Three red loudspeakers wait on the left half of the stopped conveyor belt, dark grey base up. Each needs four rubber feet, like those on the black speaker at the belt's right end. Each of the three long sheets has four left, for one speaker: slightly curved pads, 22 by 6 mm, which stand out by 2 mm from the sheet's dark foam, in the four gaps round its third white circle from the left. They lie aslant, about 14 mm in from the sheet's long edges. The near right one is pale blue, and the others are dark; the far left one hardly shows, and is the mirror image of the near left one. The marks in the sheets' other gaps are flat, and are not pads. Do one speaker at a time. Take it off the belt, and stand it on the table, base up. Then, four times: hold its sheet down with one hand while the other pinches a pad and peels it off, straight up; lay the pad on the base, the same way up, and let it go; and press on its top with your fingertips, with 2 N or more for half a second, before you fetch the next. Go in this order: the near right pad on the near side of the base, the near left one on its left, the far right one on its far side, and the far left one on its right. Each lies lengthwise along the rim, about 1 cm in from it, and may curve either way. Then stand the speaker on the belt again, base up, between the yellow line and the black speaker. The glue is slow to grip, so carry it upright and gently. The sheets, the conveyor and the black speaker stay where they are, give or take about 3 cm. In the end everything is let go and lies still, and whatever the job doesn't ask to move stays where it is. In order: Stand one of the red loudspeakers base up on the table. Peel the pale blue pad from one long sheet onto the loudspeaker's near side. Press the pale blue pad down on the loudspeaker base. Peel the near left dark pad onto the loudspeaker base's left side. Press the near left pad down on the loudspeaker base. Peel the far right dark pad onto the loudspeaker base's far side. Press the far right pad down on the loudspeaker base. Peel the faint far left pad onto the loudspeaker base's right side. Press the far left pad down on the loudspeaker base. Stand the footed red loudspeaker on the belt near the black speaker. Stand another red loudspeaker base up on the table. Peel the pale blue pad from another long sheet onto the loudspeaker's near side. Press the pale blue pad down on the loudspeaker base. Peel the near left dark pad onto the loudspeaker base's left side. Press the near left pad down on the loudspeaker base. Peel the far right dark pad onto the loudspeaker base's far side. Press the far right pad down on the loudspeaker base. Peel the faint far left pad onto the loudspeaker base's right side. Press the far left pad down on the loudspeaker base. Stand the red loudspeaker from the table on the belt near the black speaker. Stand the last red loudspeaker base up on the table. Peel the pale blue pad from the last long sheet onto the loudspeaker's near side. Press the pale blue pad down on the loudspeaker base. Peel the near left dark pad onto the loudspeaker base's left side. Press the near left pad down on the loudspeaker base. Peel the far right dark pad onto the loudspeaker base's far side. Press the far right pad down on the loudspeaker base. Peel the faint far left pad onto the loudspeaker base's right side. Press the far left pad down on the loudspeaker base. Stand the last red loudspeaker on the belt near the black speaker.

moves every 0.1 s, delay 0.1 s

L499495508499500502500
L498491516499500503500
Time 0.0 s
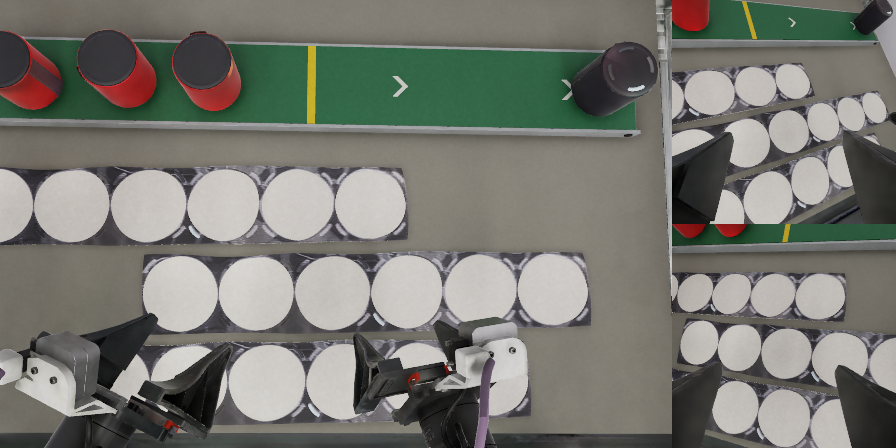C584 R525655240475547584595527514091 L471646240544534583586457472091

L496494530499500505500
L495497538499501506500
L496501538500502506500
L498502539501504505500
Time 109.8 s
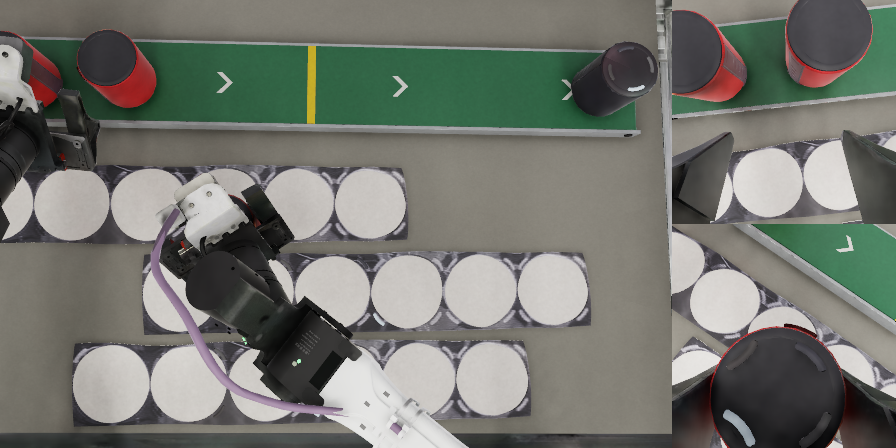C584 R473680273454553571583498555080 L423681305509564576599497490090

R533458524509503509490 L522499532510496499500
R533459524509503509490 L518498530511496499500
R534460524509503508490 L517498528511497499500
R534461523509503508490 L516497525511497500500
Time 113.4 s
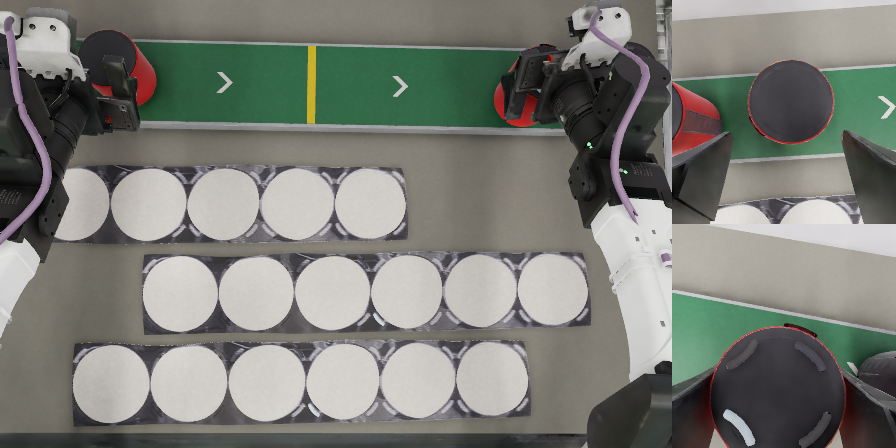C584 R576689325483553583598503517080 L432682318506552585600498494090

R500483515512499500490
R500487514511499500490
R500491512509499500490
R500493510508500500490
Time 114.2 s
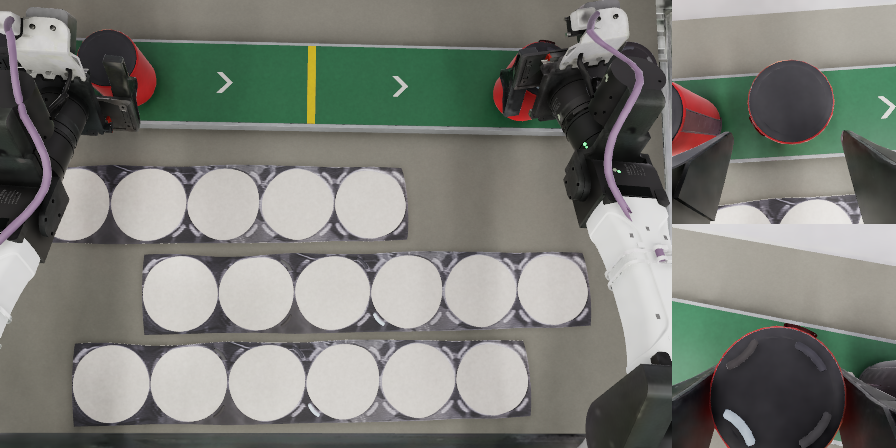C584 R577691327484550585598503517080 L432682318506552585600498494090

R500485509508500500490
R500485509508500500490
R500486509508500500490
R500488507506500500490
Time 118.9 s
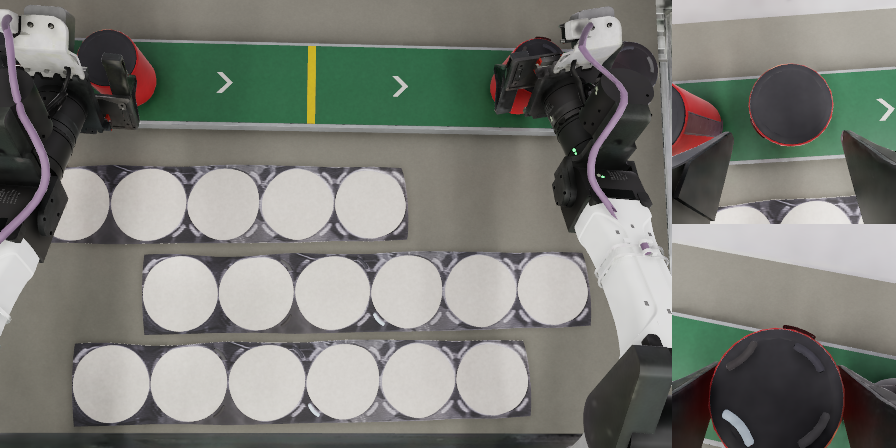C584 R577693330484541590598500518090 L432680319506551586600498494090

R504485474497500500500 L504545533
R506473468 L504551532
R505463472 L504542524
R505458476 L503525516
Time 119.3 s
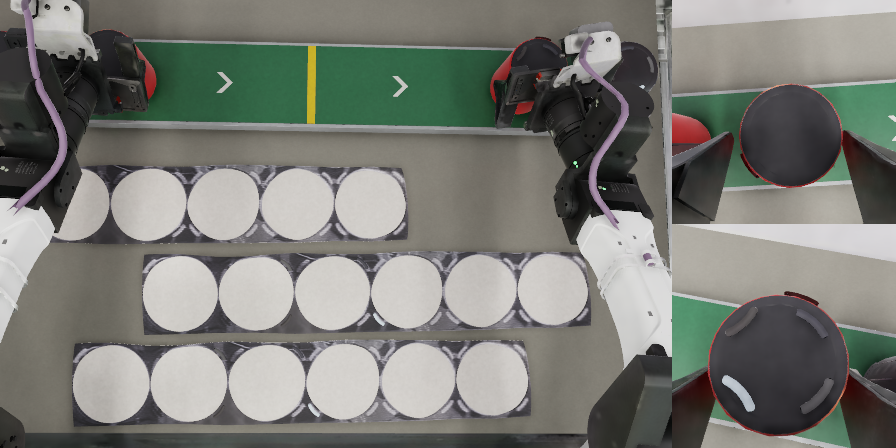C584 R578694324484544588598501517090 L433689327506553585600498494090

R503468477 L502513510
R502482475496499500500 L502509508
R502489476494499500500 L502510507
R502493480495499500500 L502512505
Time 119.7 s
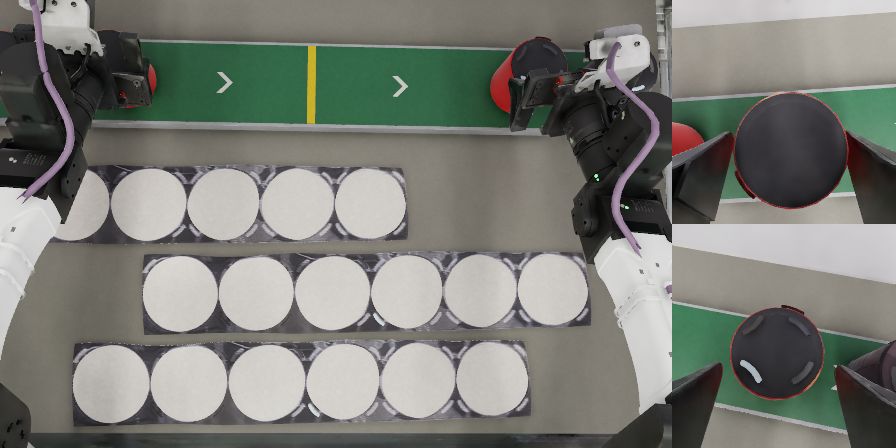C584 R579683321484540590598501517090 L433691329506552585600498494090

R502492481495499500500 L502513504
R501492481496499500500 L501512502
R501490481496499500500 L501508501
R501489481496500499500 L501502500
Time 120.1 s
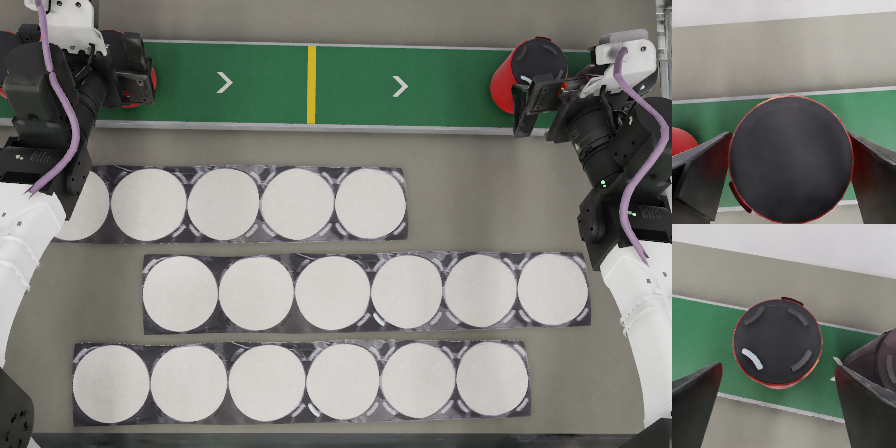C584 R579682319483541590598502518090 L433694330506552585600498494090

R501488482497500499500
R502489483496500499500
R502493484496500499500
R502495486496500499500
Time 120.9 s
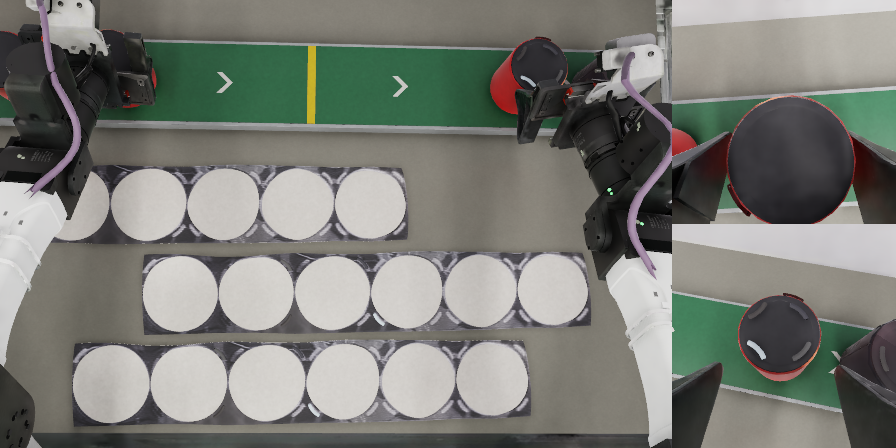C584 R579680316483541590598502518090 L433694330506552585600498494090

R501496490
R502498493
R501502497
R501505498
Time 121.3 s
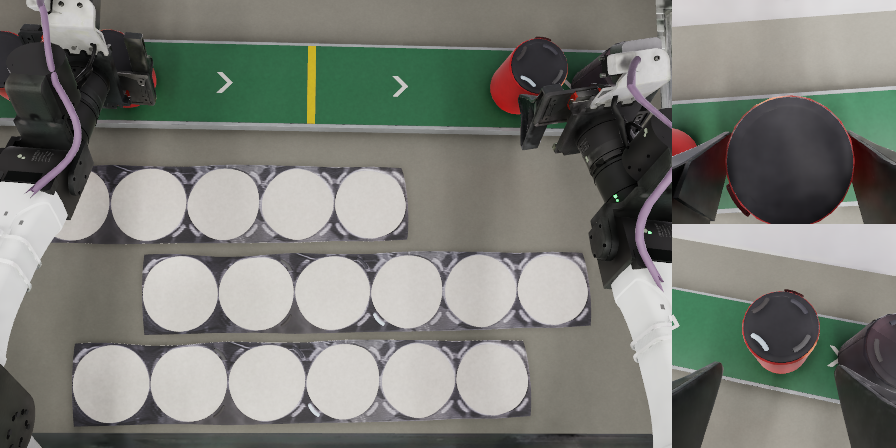C584 R579677314483542589598501518090 L433694330506552585600498494090

R500505500
R500503501
R500502502
R500501502
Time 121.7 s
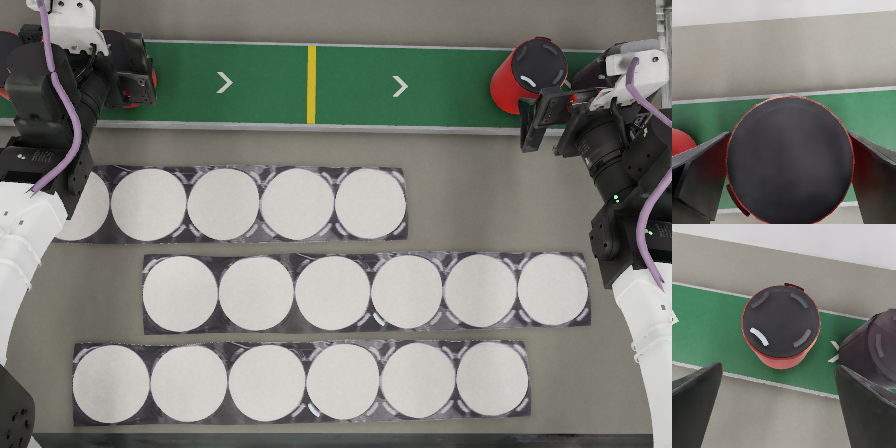C584 R579678313483544589598501518090 L433694330506552585600498494090

R500501502
R500501502
R500501502
R500501502
R500501501
R500501501
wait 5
R502498494498500500460 L501500499500500500469
R504494486495500499460 L501500499500500500469
R508499472492499499460 L501500500500500500478
R511502460489499498465 L500500500500500500480
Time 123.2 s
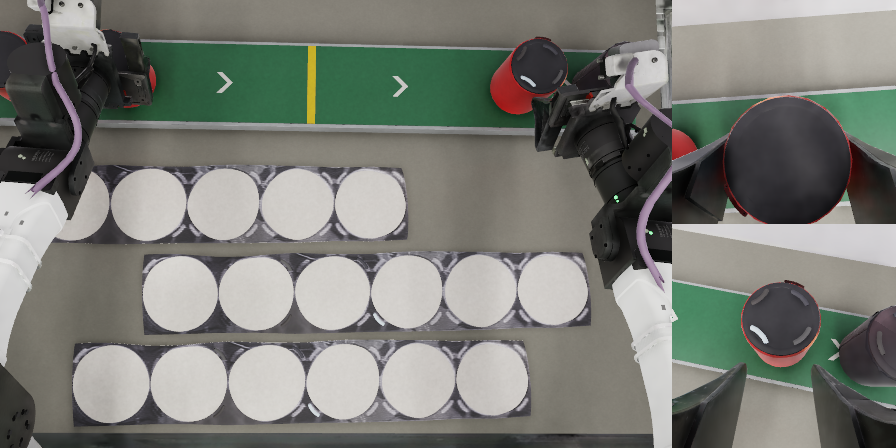C584 R580679312484546587598502518050 L434694330507552585600498494080

R510498458491499498470 L500500500500500500480
R508502454490498498484 L500495500500500500480
R506508452488497498500 L500490500
R506515449486497498500 L500485500
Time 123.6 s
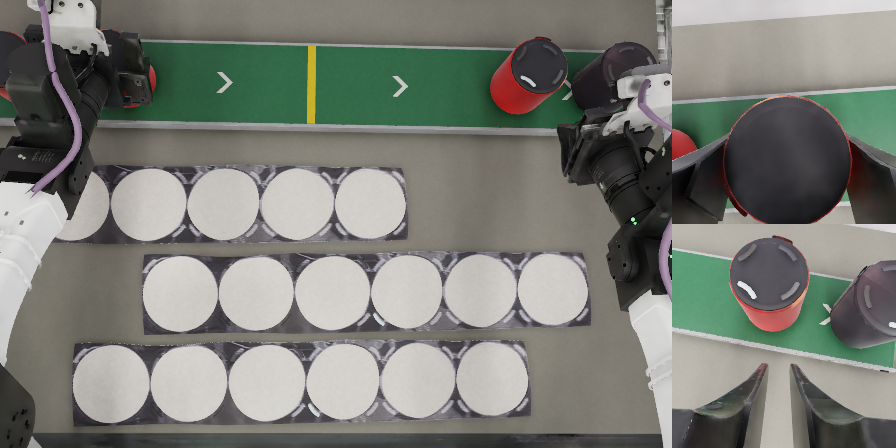C584 R584680302486553584599501516018 L434694330507552585600498494080

R507519447485497498500 L501475499
R507519447486497499500 L501466500501501500490
R506518447486497499500 L502457501
R506519448486497499500 L513450498504504500490
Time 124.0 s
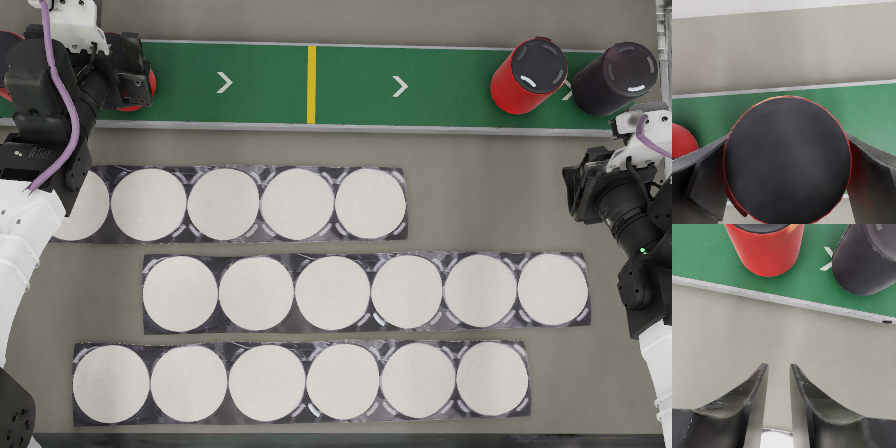C584 R588686289488564576599500516018 L434694329507556582600498494080

R505519448486496499500 L524443496507506499490
R504520449486496499500 L533438495509508499490
R503519451485496499500 L540438494511509499490
R502517454485496499500 L542443494511509499490
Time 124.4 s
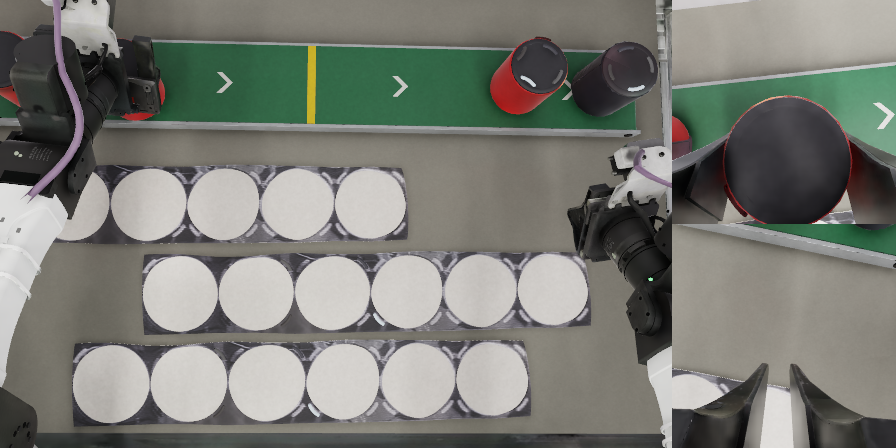C584 R592692276489573568599500516018 L440690325510560579599498489080

R502515458485497499500 L540449494511508498490
R502514461484497499500 L540457493510508498490
R502513463484498499500 L539462492509508498490
R502512465484498498500 L537466491508507498490
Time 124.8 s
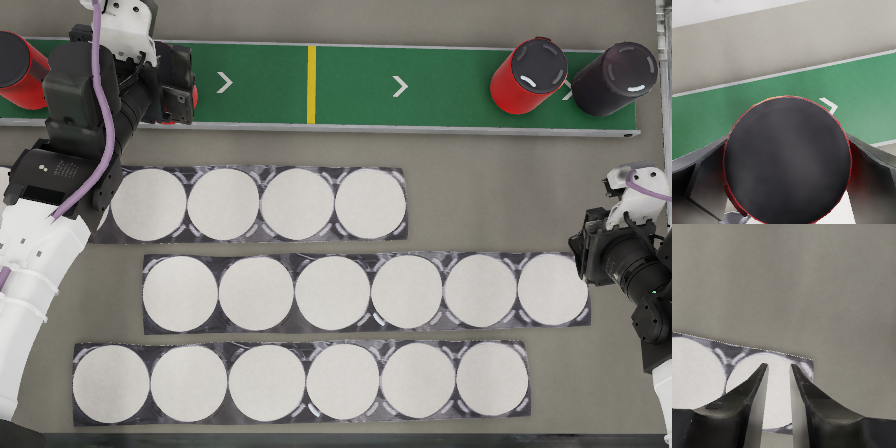C584 R593697267489581558598500518018 L454682321518558580598498480080

R501508473488499499500 L539470489507507498490
R500504480491499499500 L540472488507507498490
R499501486494500500500 L538474488507506498490
R499500489495500500500 L538475488507506498490
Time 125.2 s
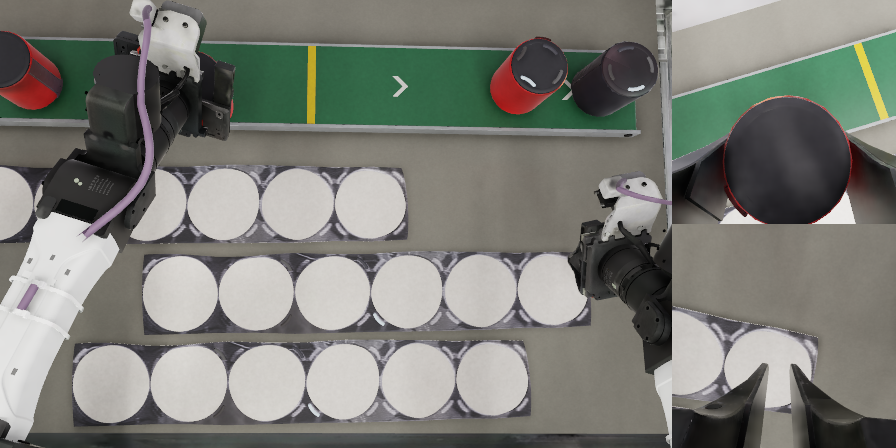C584 R594699262490586551598500519018 L468680316526557578595498470080

R499499491496500500500 L538475488507506498490
R499499492497499501500 L535474490507505498490
R499498494 L537474489507505497490
R499497497 L538474489507505497490
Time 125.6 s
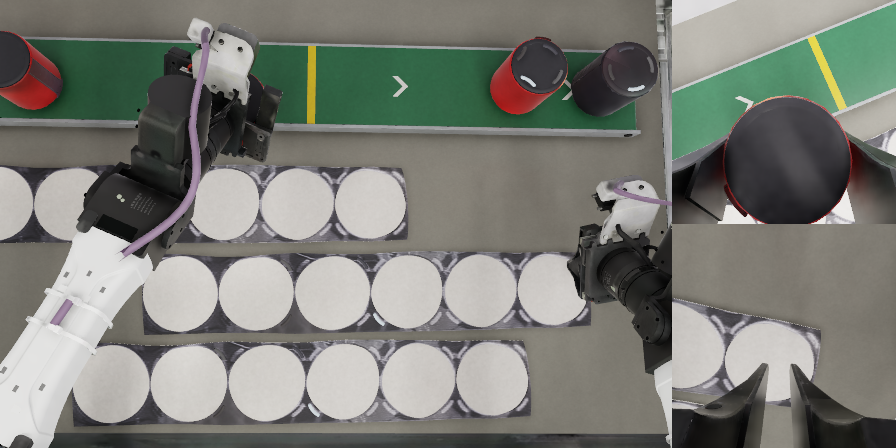C584 R594700260490587548598501519018 L481680310532558575592498462080

R499496499 L537474491508505496490
R499496501 L539475491508505496490
R499497502 L540475492507505495490
R499497502 L538476495507504495490
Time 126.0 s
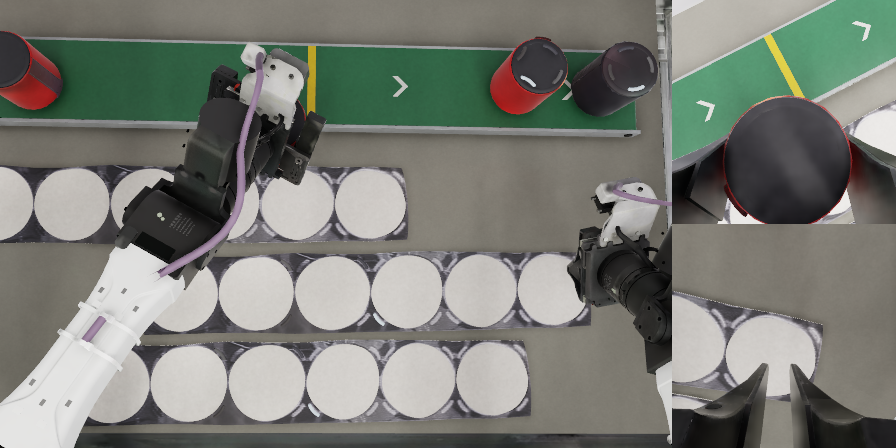C584 R594700259490588546598501520018 L493680304538559572589499454080

R499497502 L541477495507504495490
R499497502 L543479497507504494490
R499498502 L542483498507504495490
L544490498505505495490
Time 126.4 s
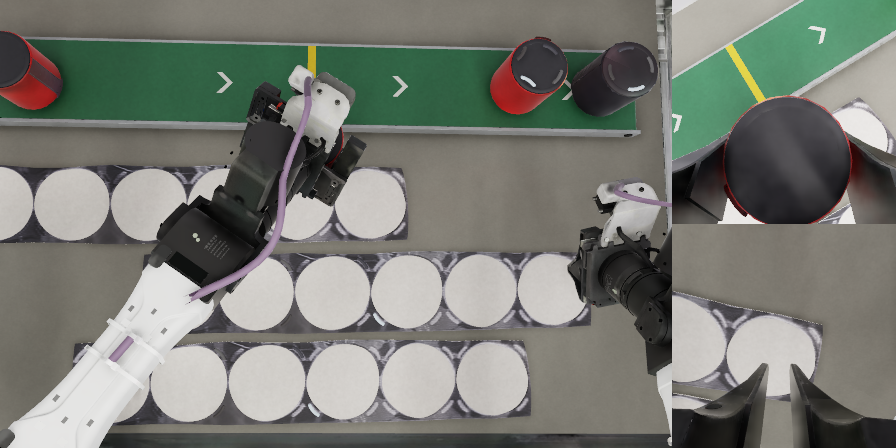C584 R594699259489588547598501520018 L505678298544557569585499447080

L545494498505505495490
L544493499505504495490
L545492497505504495490
L547490497505505495490
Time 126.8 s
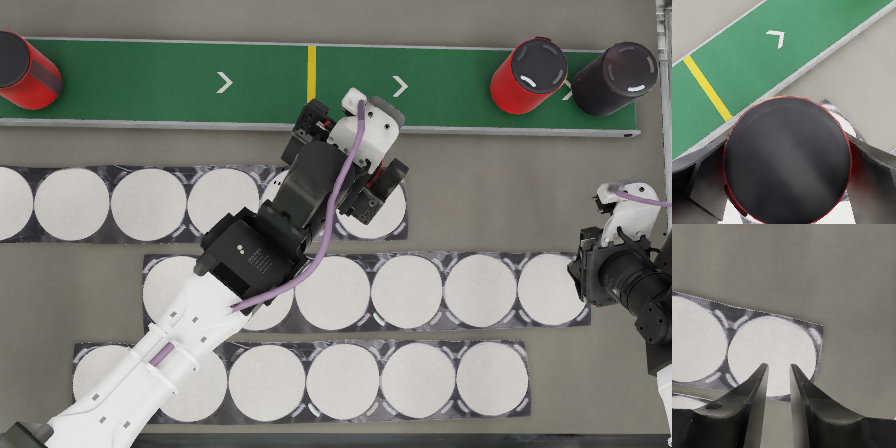C584 R593699259489587547598502520018 L518681293549557565580499440080

L545490497505504494490
L545493497505505495490
L544497496504505495490
L543497497504504495490
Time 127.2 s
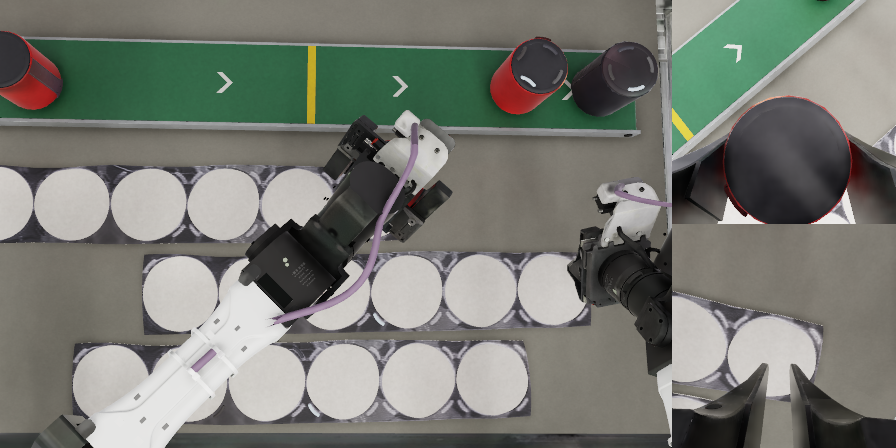C584 R593699259489587547598502520018 L531682288555557562575499434080

L544499496504505495490
L545500494504505495490
L543500495504505495490
L539503497504505495490
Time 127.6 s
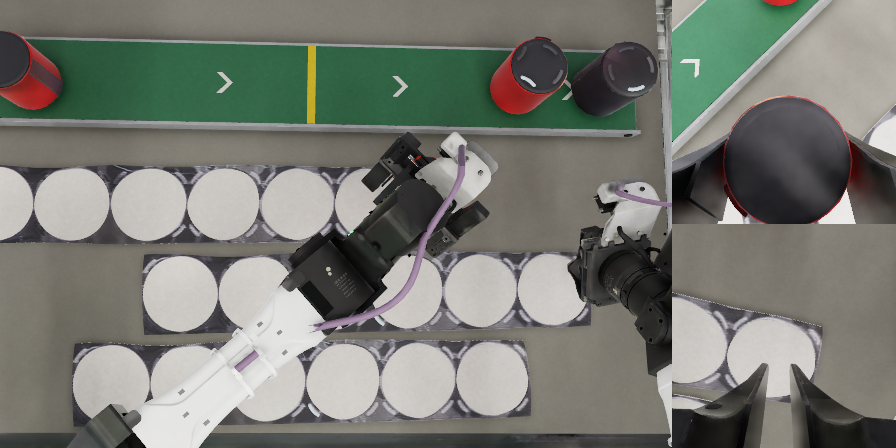C584 R594699260489587548598501520018 L543686283559557557570499429080

L532504499504505495490
L527503502504505494490
L524499505504505494490
L521491508505504493490
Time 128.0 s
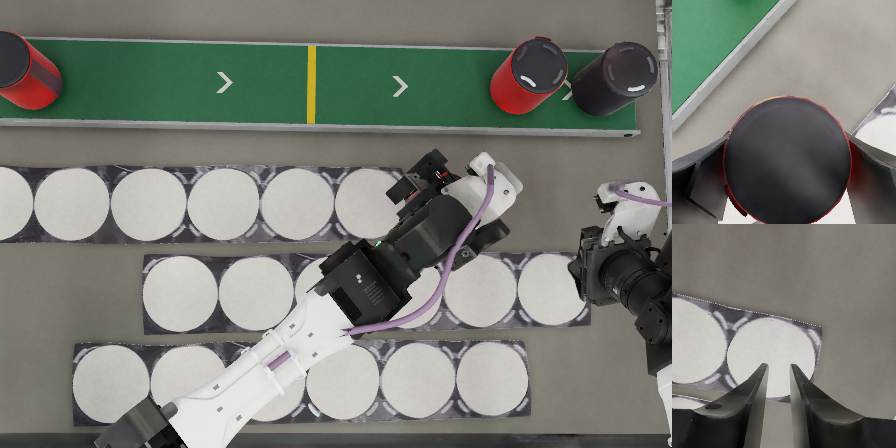C584 R594699260489587548598501520018 L550693279560559554567499426080

L520488509506504492490
L517487508506503492490
L516489508506503492490
L516493508506503492490
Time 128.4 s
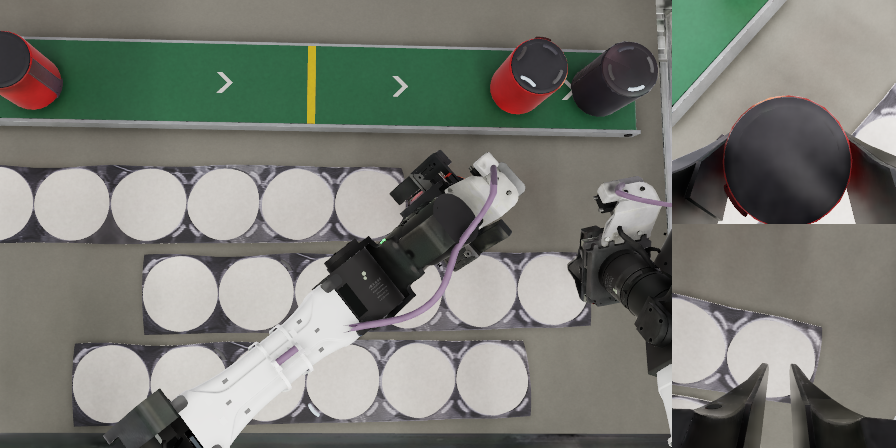C584 R594699260489587548598501520018 L552695279561559552566498425080

L515497507506504493490
L514501506505504494490
L513503505505504494490
L512502505504503495490
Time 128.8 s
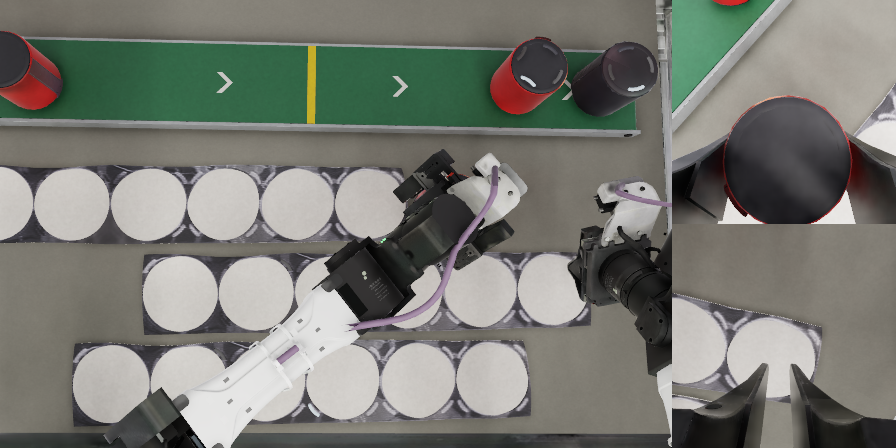C584 R594699260489587548598501520018 L553695280563557552565498424080

L511499506504503495490
L511496506504502495490
L511494507505502494490
L511493507505502494490
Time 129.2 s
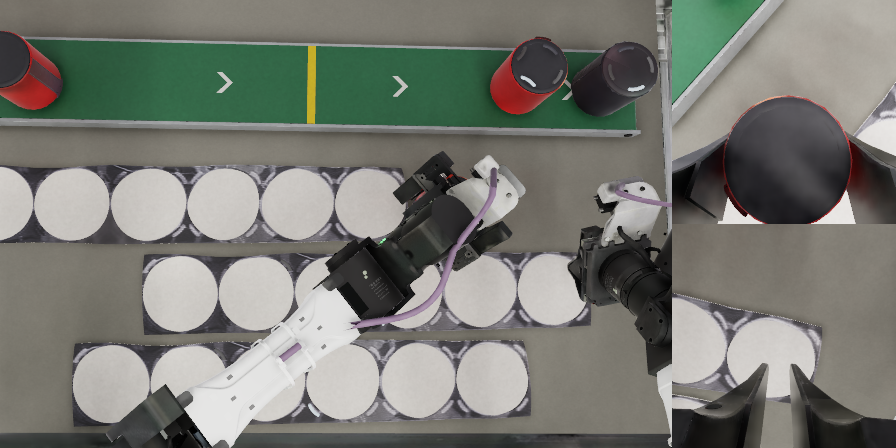C584 R594699260489587548598501520018 L553697279564557552564498423080

L510493506505502495490
L507495505503501496490
L505495504502501497490
L503496502
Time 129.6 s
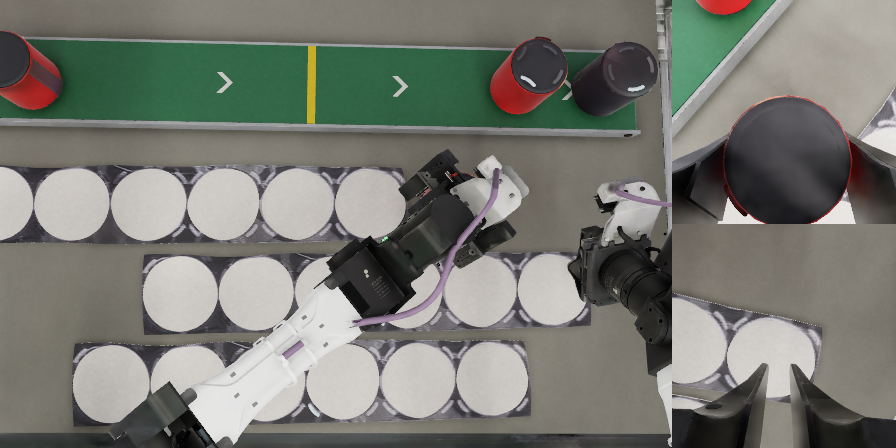C584 R594699260489587548598501520018 L555696281566554552563498422080

L501496502
L500496502
L499498501
L499498501
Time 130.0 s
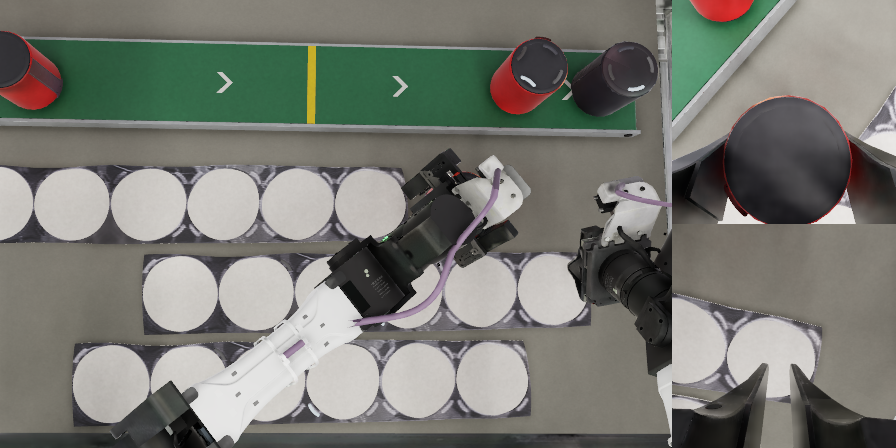C584 R594699260489587548598501520018 L556696281567552552562498422080

L499498501
L498498501
L499498501
L499499501
L499498501
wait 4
L500503501501499499490
L501507502
L501511502
L500516502
L499520501
L498524500
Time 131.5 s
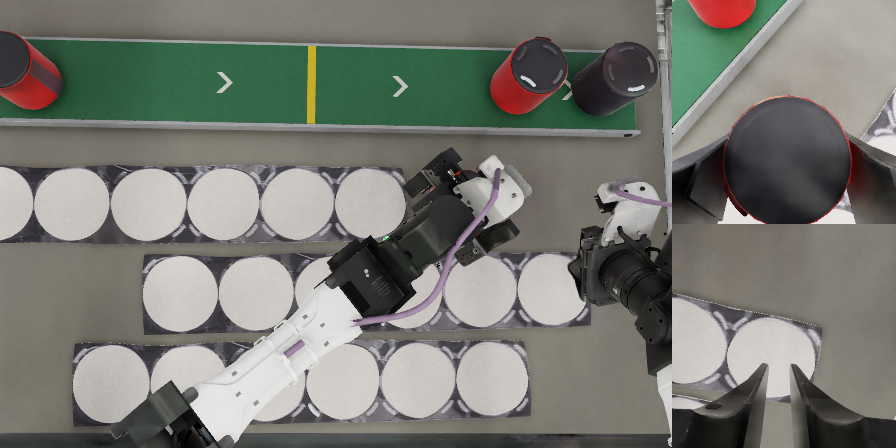C584 R594699260489587548598501520018 L557695281568550553562498422080

L498525499
L498522499
L498521499499500502490
L497520500
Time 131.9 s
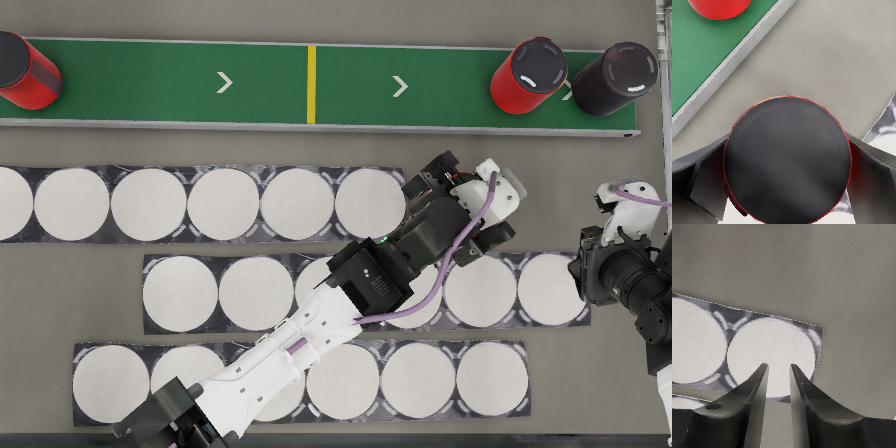C584 R594699260489587548598501520018 L557698281568551553562498422080

L498518499
L498516499
L498514499
L498514499
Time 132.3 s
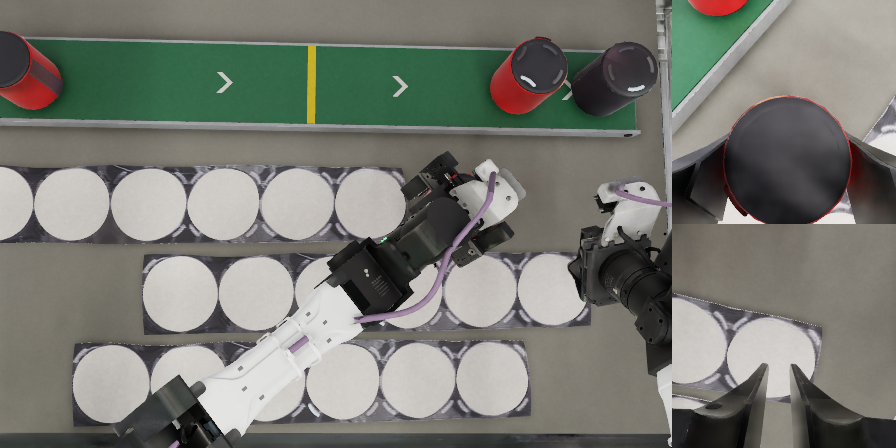C584 R594699260489587548598501520018 L557699281568551553562498422080

L498515499
L498515498
L498514499
L499510499
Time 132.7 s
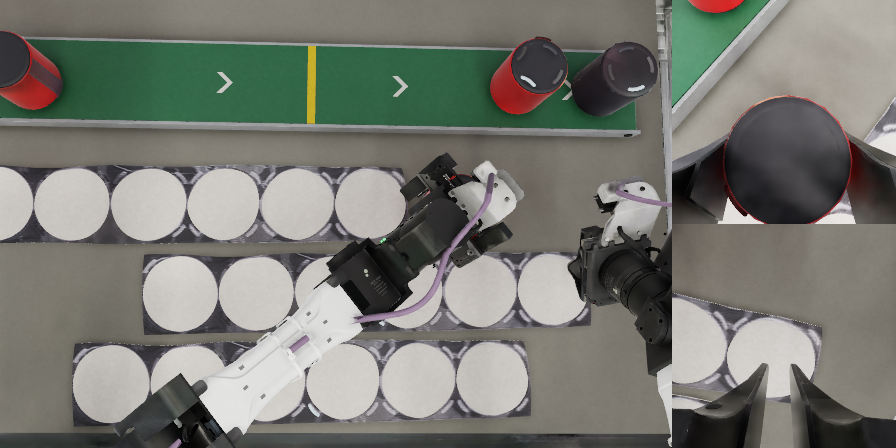C584 R594699260489587548598501520018 L556701281568552552562498422080

L500503500
L499502500
L499502500
L499502499
L499502499
L499502499
L499502500
L499502499
L499502499
L499502499
L499502500
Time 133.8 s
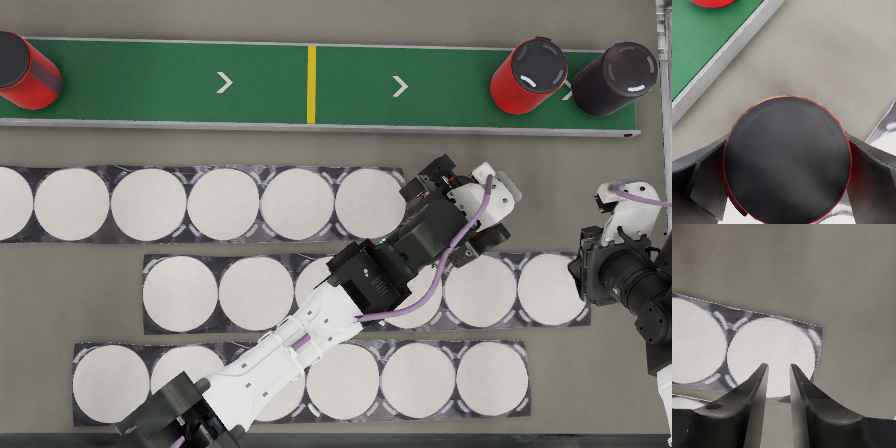C584 R594699260489587548598501520018 L556702281568551552562498422080

L499502500
L499502500
L499502499
L499502499
L499502499
L499502500
L499502500499499501514
L499502499499499501512
L499502499499500500511
L499502500
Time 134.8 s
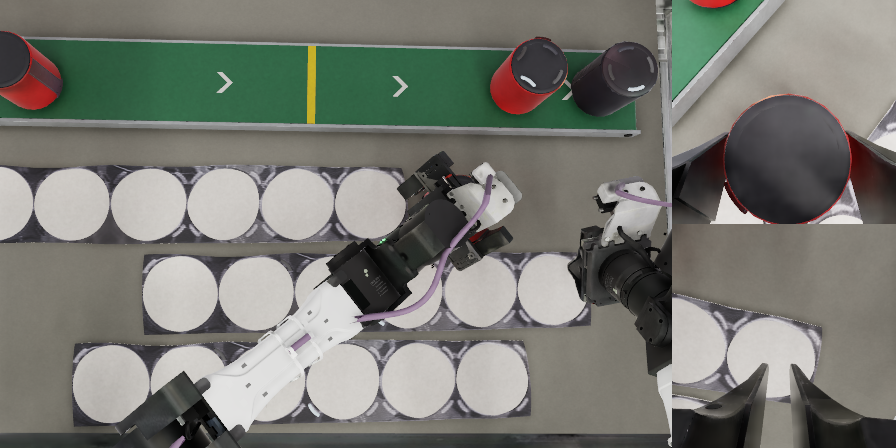C584 R594699260489587548598501520018 L556702281568551552562498422090

L499502500
L500502499
L500502498
L494494494
L488487490
L480475484
L478452482
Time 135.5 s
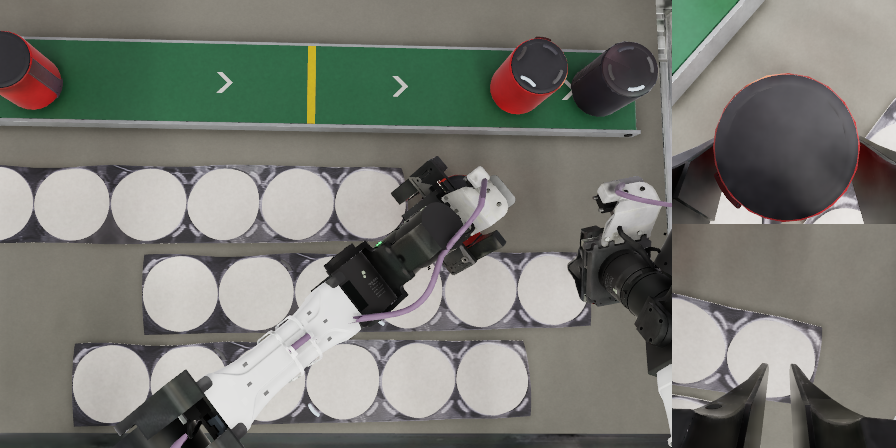C584 R594699260489587548598501520018 L554708278566556551562498422091

L483437486504499495500
R496495498499499499500 L479435487505500494500
R492491497 L472448485503500496500
R489487496499497499500 L465466482
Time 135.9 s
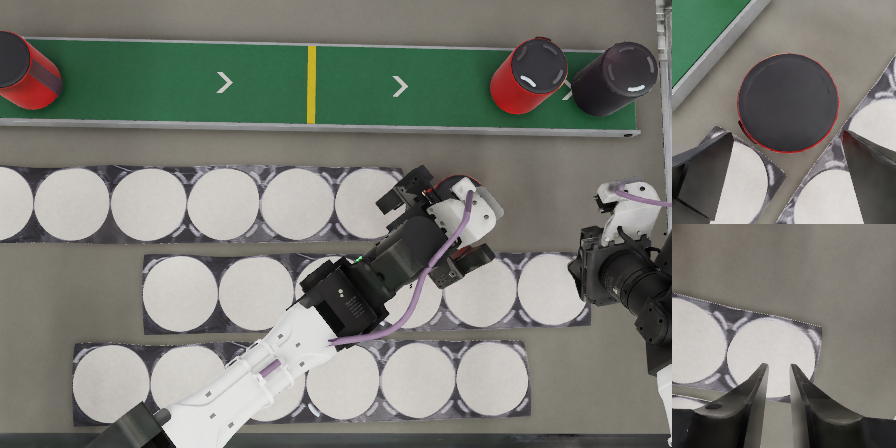C584 R594699260489587547598501520018 L547695274567554552562498422091

R479485494499495499500 L463474483501502499500
R470482492500494499500 L459478487
R464481491500494499500 L456481490502503498500
R460485488500494499500 L456482492502503498500
